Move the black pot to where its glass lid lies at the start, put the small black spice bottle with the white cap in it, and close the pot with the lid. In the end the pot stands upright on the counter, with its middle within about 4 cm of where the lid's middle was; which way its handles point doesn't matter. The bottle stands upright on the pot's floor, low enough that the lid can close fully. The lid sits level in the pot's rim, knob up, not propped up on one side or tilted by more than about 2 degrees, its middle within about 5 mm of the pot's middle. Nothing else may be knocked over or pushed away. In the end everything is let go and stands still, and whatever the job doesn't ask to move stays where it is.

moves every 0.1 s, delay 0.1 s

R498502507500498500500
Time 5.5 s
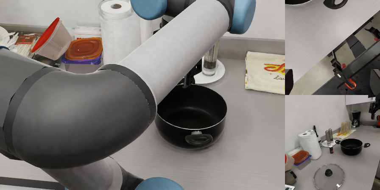C537 R518642454498600500565501424085

R497505513501497499500
R492512532502493499500
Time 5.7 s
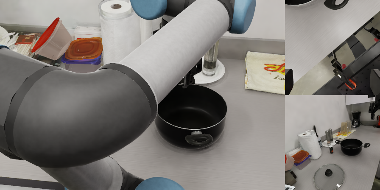C537 R518642455498600500566501425085

R489517545503490498500
R484524562504486498500
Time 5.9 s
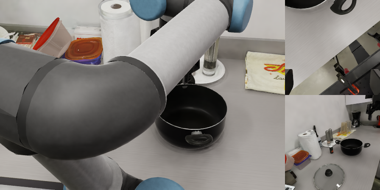C537 R517644461499600502569502428085

R483526568505484497500
R481528572505483497500
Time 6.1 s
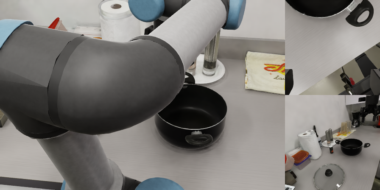C537 R514648473501600505575503434085

R481528572504483497500
R481528572504484497500
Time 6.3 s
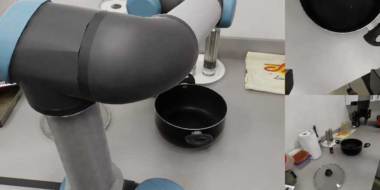C537 R511653486502600508582503442085

R482528572504484497500
R482528572505483497500
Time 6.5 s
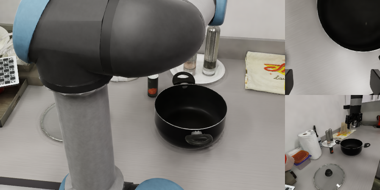C537 R508656496503599510586503449085

R482528572505483497500
R481528572505483497500
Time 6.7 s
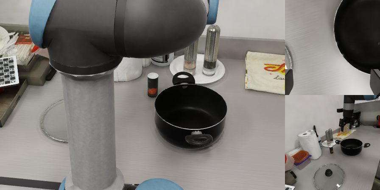C537 R505661509503599514591503458085

R481528571504483497500
R482527565504484497500
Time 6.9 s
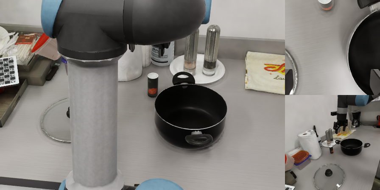C537 R502666522504598518595502468085

R484525559504486498500
R488518541503491498500
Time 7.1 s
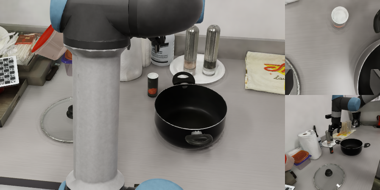C537 R499671537504598522598501480085

R492513528501494499500
R496507511500497499500
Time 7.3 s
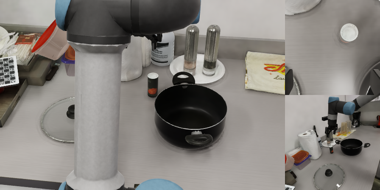C537 R497674545503597524599500485085

R498505505
R498503499
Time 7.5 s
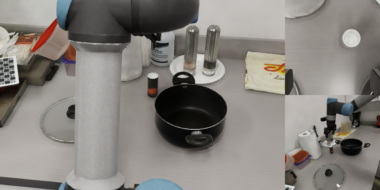C537 R496675547503597524599500487085

R498502499
R498502499
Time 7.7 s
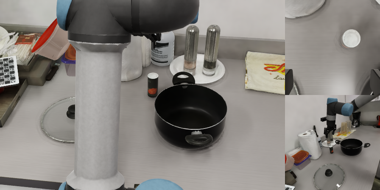C537 R496675547503597524599500487085

R499502499
R500502499
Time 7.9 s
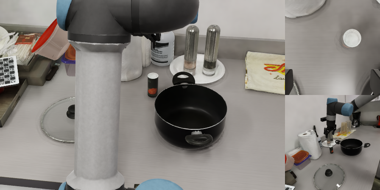C537 R496675547503597524599500487085

hold
R503506500
R506510501
R514521504
